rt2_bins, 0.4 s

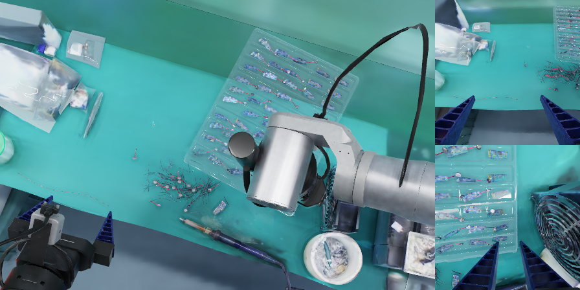R 324 -137 42, 6 -20 -98, -36 -92 16, 34. L 244 228 89, 80 -10 -59, -14 -99 -2, 103. Camera 197 -15 1016, 19 2 -98, 12 -99 0

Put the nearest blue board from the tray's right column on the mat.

0 123 135 127 155 117 127 169 128 128 128 128 128 128 0
